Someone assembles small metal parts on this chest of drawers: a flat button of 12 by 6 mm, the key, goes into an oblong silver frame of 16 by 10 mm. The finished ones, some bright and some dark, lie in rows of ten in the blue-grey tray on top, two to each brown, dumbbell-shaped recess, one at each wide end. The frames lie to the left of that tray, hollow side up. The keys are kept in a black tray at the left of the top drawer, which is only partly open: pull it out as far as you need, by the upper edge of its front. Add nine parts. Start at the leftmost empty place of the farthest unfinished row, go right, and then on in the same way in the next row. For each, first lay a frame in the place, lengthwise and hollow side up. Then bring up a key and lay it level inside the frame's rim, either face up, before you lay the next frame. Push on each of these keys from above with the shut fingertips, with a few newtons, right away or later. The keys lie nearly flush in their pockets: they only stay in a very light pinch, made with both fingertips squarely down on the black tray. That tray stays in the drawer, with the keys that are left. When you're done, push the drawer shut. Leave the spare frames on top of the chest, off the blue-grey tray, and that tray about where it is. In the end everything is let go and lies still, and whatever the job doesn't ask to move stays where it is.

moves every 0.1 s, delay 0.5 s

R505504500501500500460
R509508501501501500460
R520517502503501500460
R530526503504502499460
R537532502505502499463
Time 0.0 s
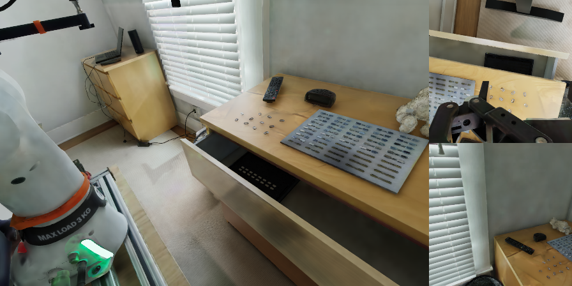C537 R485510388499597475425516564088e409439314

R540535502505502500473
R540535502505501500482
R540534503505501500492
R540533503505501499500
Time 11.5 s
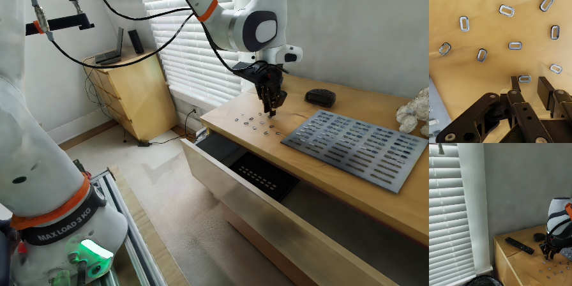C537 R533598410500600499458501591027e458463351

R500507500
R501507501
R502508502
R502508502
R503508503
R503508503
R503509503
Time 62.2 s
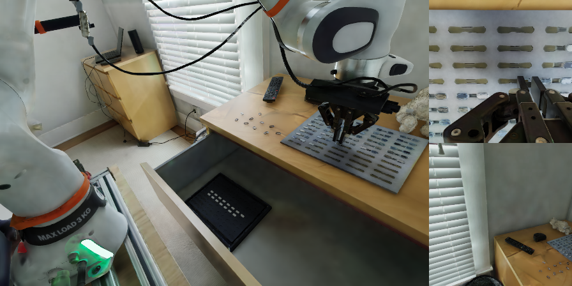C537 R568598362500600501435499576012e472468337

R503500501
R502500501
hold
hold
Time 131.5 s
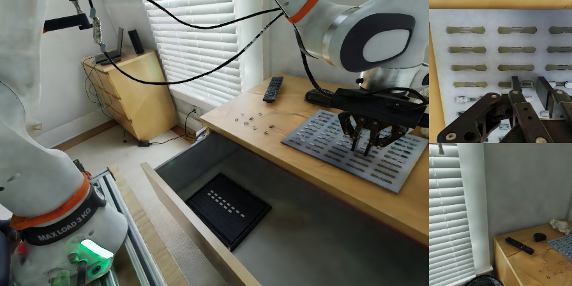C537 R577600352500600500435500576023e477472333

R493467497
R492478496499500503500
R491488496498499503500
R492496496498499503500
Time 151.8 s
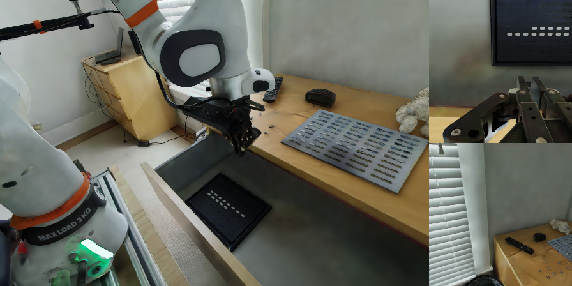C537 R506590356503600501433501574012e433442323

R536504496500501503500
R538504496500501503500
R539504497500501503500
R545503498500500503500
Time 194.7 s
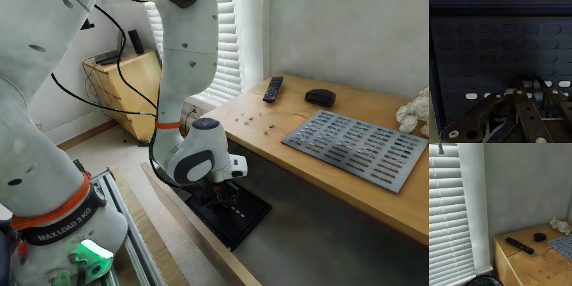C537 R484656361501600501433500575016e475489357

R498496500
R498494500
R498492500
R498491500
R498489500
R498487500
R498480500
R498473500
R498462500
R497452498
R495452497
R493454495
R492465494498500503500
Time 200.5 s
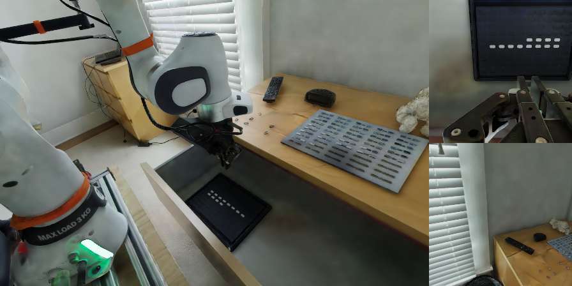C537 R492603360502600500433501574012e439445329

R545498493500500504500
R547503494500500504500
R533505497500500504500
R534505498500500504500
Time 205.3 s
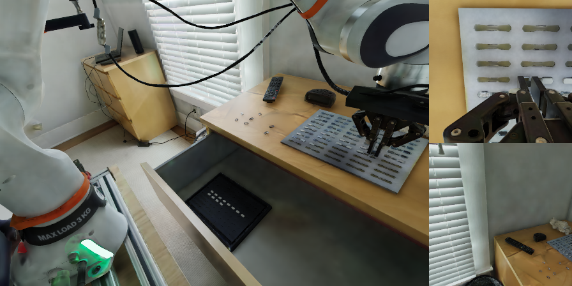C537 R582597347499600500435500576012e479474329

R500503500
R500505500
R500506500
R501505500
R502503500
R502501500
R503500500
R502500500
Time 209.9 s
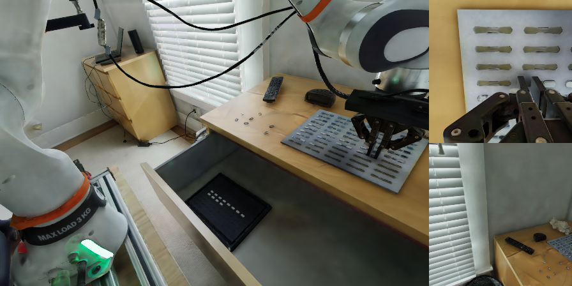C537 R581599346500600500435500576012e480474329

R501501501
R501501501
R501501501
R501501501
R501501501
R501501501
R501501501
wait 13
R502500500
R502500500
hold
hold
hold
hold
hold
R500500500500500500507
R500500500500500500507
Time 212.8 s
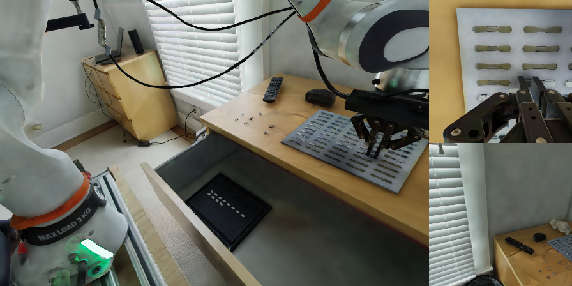C537 R582599347500600500435500576011e480474329

R500500500500500500505
hold
R500497500
R500495500
R500495500500500500482
R499496500500500500482
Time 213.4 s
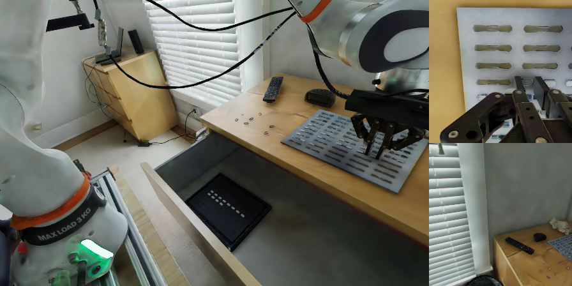C537 R582599347500600500435500576018e480475329

R498497499500500501485
R497497499500500501495
R497497499
R497497499
R497497499
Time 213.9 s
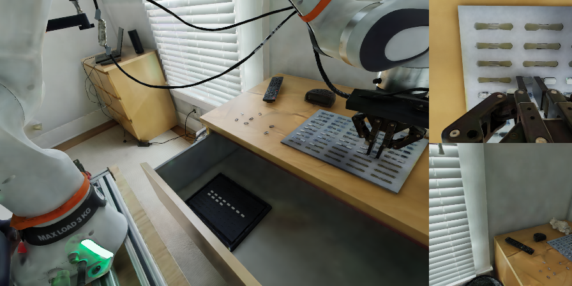C537 R582599347500600500435500576005e480475329

R497497499
R497497499
R497497499
R497497499
R498500499
R498503499
R498507499
R497510499
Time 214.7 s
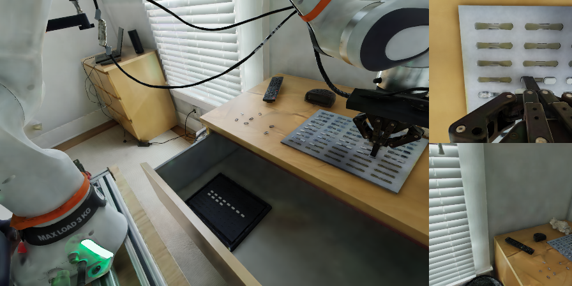C537 R582598347500600500435500576000e480475329

R497510499
R498510499
R498509499
R499508500
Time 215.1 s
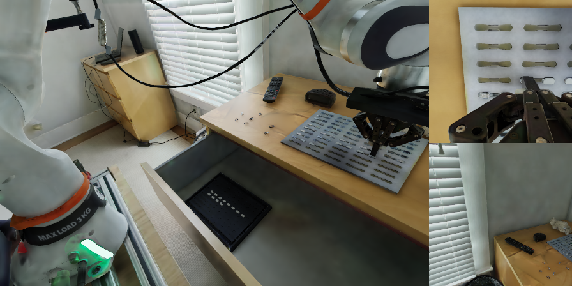C537 R582598347499600500435500576000e480474329

R499508500
R499508500
R499507500
R500505500
R501503500
R501503500
R501503500
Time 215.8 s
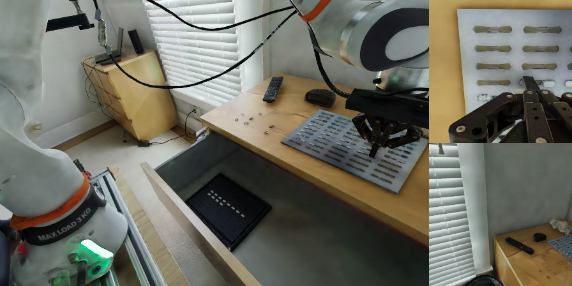C537 R581599346499600500435499576000e480475329

R501503500
R500503500
R500503500
R500497500
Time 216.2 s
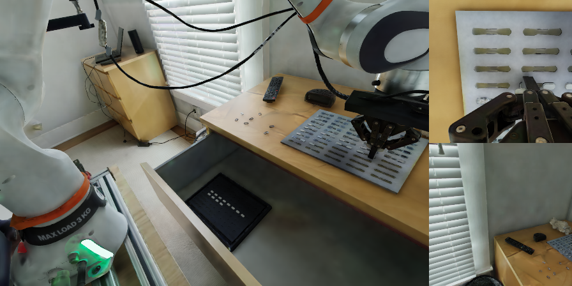C537 R581600346499600500435499576000e480475329

R500492500
R498479502
R496467504
R485466515500494500527
R472470524500488500527
R466477525499486501524
R460485527498484501514
R459489527498483500505
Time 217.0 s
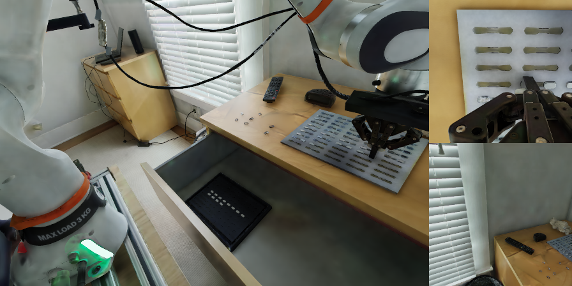C537 R582598346500600500435500576000e479474329

R460491528499482500500
R459491529499481499500
R459490529499481499500
R460490528499481499500
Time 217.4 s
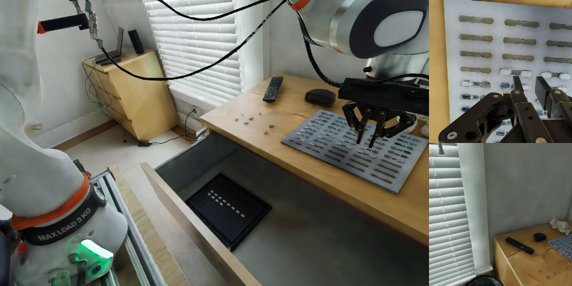C537 R577594353500600501429499570025e476470330

R460490528498481499500
R461490528498481498500
R462490527499482498500
R462490528499482498500
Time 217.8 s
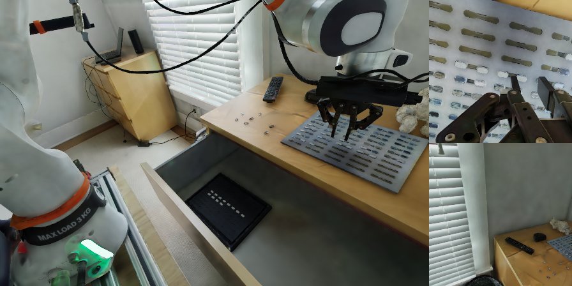C537 R565594364498600502417498555027e471465332

R462490527499481498500
R464490526499481498500
R464490527499481498500
R466490526499482498500
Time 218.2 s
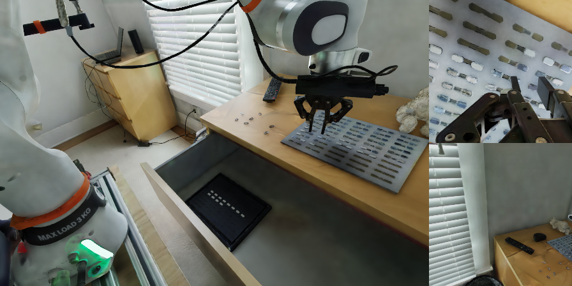C537 R554595375498600501408498539027e467462334

R469491523499484498500
R477490516499488498500
R483494511499488498500
R487497508499489498500
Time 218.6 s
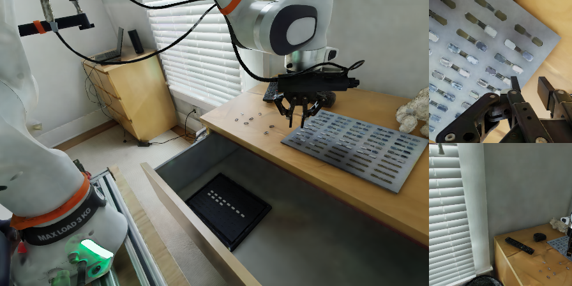C537 R544595384498600501403498522027e463459336

R490500506499489498500
R492500506499490498500
R494500506499492498500
R497498505499494498500
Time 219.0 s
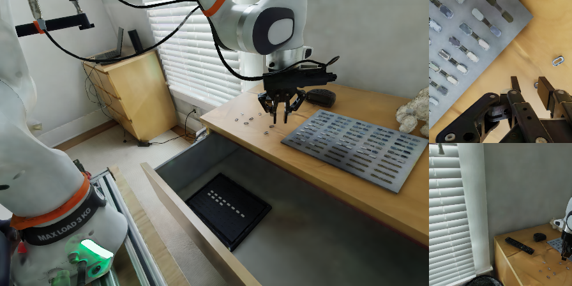C537 R536595391498600501401498511027e461458337

R499500503499495498500
R501502502500495498500
R502505502500494498500
R502506502500494498500
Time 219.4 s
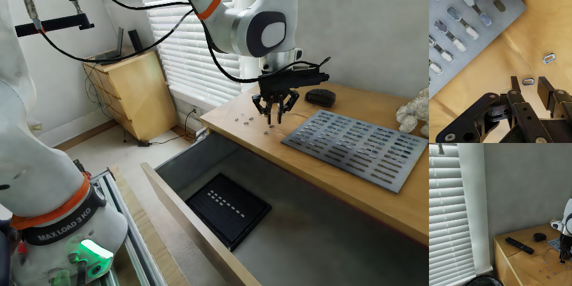C537 R532597394498600501400498501027e460458338

R502504502499496499500
R503501502499497499500
R504498502
R504496502
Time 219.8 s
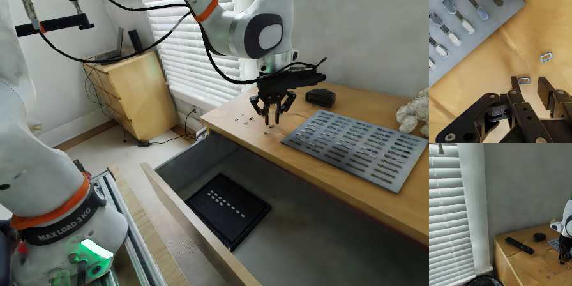C537 R531598394498600501400498497027e460458339

R505496503
R505496503
R504496503
R504496503
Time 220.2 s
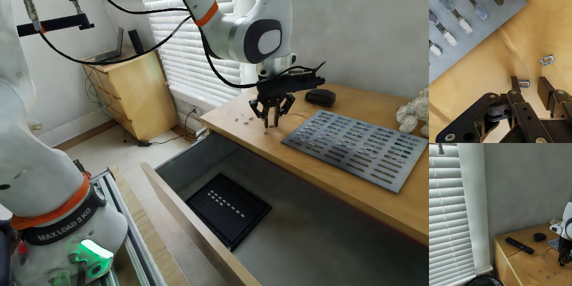C537 R530600394498600500400498495027e461459339

R503497502
R502498501
hold
hold
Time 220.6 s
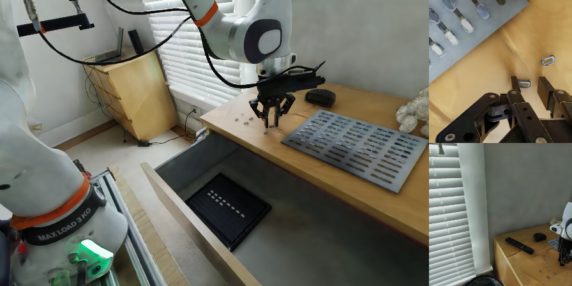C537 R531600394499600500400499494027e461459339

R499500498
R499500498
R499500498
R499500498
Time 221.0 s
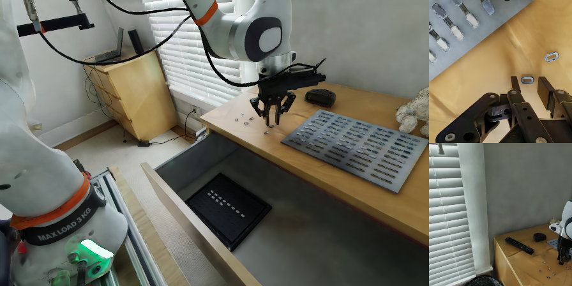C537 R532599395500600500400500493027e461459339

R499500498
R499500498
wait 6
R499502500
R498504499
R498505499
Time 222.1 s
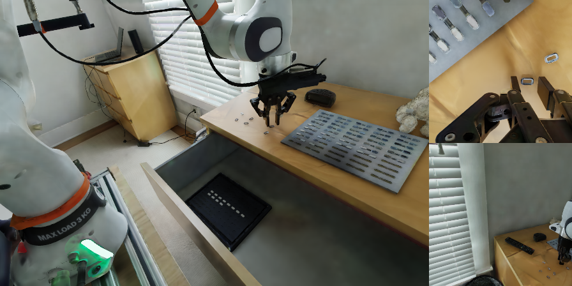C537 R531599395499600500400499493027e461459339

R498506499
R498507500
R498508500
R499507500
R500507500
R500506500
R500505501
R500505501
R500505501
R501504501
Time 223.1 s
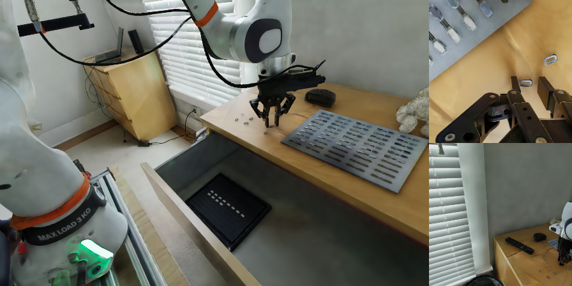C537 R531600394499600499400499493027e461459339

R501503501
R502502502
R502501502
hold
hold
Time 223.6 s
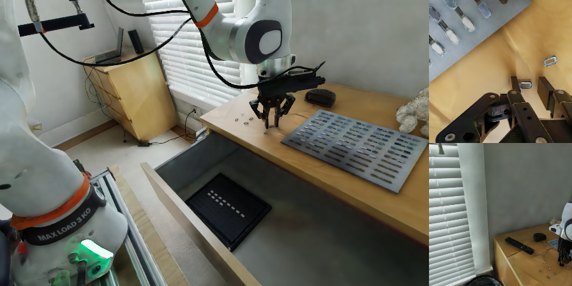C537 R530601394498600499400498493027e461459340

hold
hold
R499501499500500500480
R499501500500500500480
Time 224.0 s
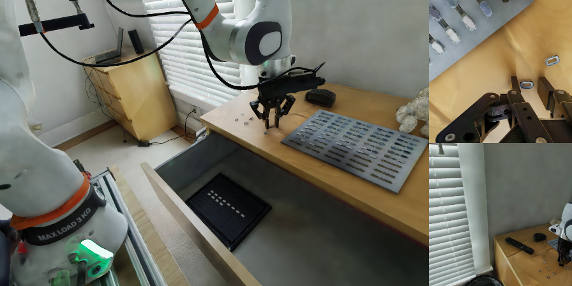C537 R531601395499600500400499493027e462459340

R499501499500500500483
R498501499500500500493
R498501499500500500493
R498501499500500500493
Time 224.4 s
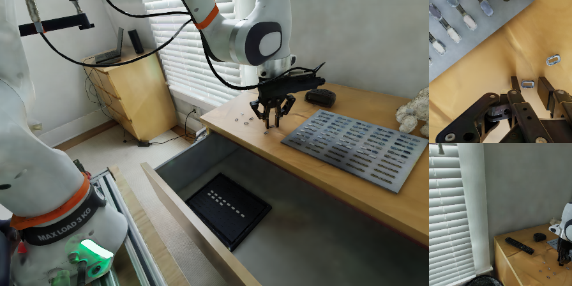C537 R531601395500600500400500493024e462460340

R498501499
R498501499
R498501499
R498501499
R498501499
R498501499
R498495499
R498489499
R499474498
R501460496
R511460485500505501490
R519465474499511502490
R523474469500514502490
R528484466500516503490
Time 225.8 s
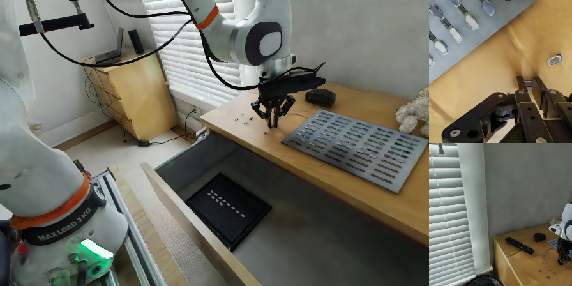C537 R532601395500600500400500493014e461459339

R531489467500516503490
R533491469500517503490
R526493480501513503490
R527495481501513503490
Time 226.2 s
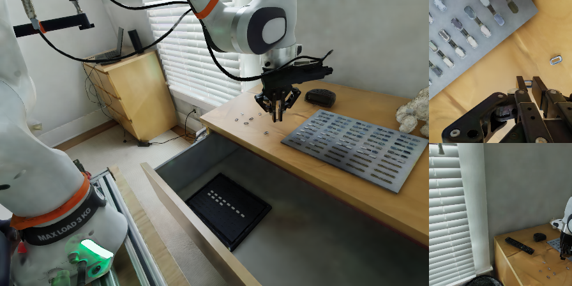C537 R536594391502600500400502498014e459457337

R528497480501514504490
R533497476501516504490
R528496481501512503490
R530497480501513503490
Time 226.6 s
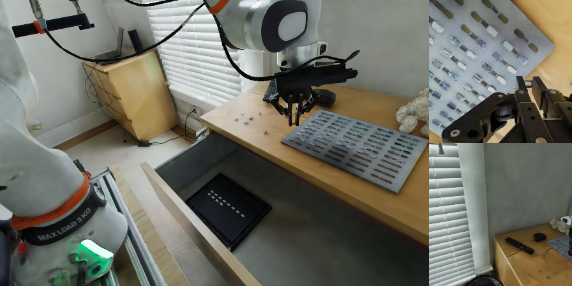C537 R546592379503600499401503516014e461457334

R531497479501514503490
R534496476501516504490
R528496482502512504490
R530496481502513503490
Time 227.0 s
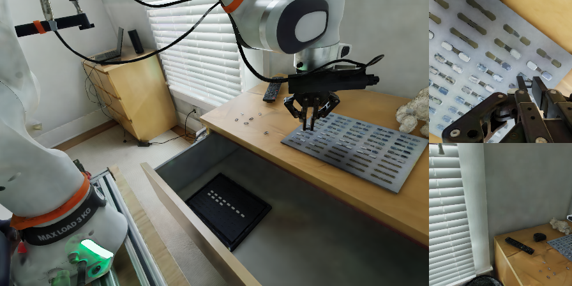C537 R553592372502600499404503527014e463458333

R532497479502514503490
R535497476502515503490
R529497482502512503490
R530497481502513503490
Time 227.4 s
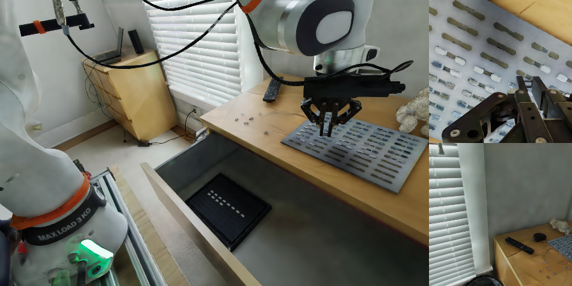C537 R562593362502600499409503542014e468461331

R531497481502514503490
R532496480502514503490
R528496484502511503490
R525499487502511503490
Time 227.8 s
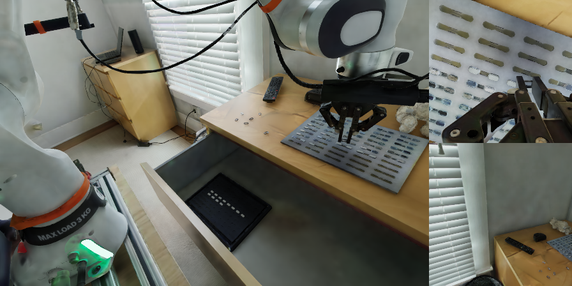C537 R570593354503600499415503553014e471464329

R521502491503510504490
R518503493503510504490
R516503494503508503490
R514501496502507503490
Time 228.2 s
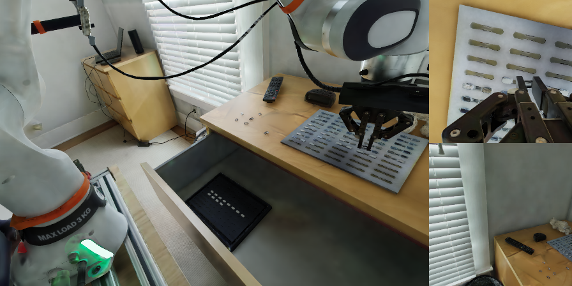C537 R577593348503600498422503562014e475468328

R510499499502505503490
R507499502503505503490
R505500503503504503490
R504502503503504503490
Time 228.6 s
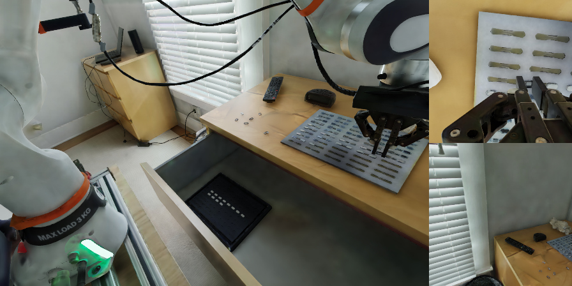C537 R583595342502600498429503570014e479472327

R504503502503505503490
R504502503503504502490
R504499503502503502490
R504496504502502502490
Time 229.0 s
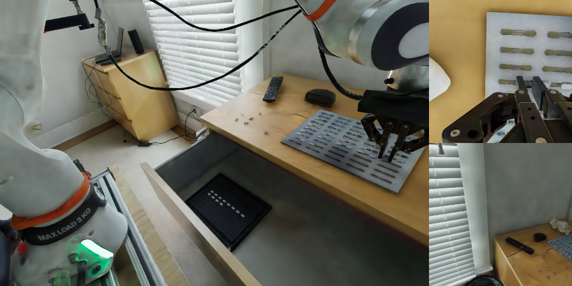C537 R585597341502600498432503573014e480474327

R505495504502501502490
R505494504502501502490
R504494504502501502490
R502495503
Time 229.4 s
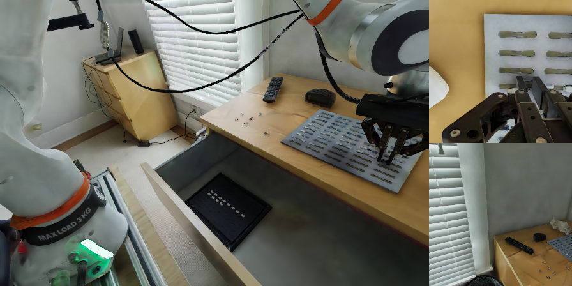C537 R585599341501600498435502576014e481476327

R501497502
hold
hold
hold
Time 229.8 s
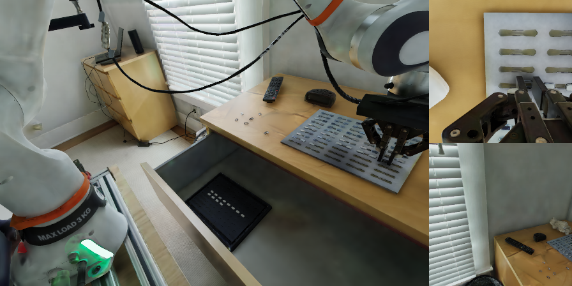C537 R586599341501600499435502576014e482476327

hold
hold
hold
hold
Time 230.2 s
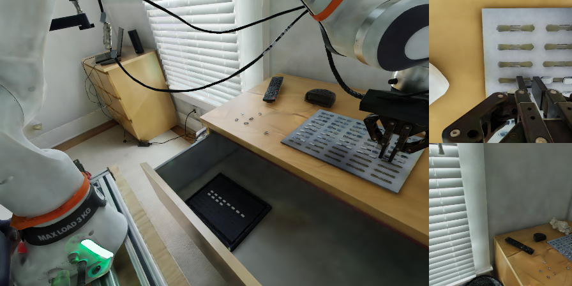C537 R586598342499600500436500577014e482477327

hold
hold
hold
R500501500
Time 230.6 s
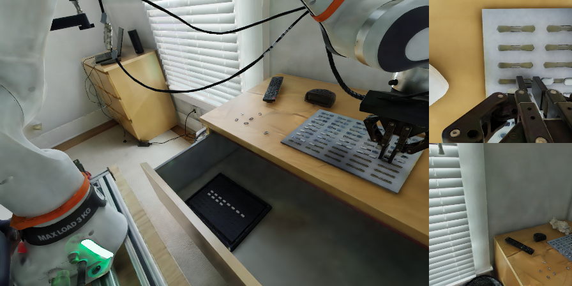C537 R586598342499600500436500577014e482477327

R500502500
R499504500
R499506500
R499506500
R500505500
R500503500
R501502500
R501502500
R501502500
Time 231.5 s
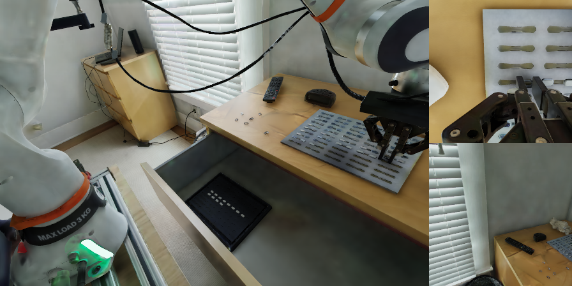C537 R586599342499600500436500576014e482477327

R501502501
R501502501
hold
hold
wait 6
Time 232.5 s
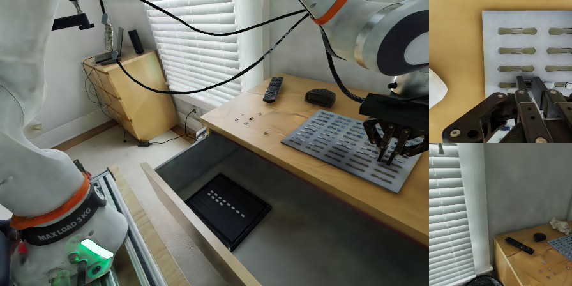C537 R586600341499600500436500576014e482478327

hold
R499500500501500500514
R500500500501500500509
R500500500500500500509
hold
R499494500
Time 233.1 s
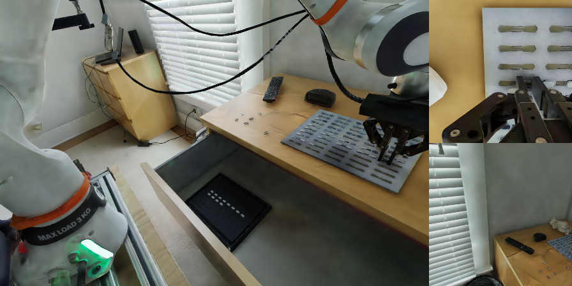C537 R586600342499600500435500576014e482478327

R499488500
R499475499
R499463499
R497460499
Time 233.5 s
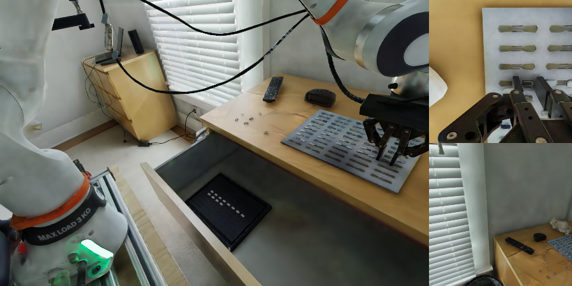C537 R586600342499600500436499577023e482477327

R494462498
R492473497
R491484496499499503500
R490491496499500503500
R490495496499500503500
R490495496499500503500
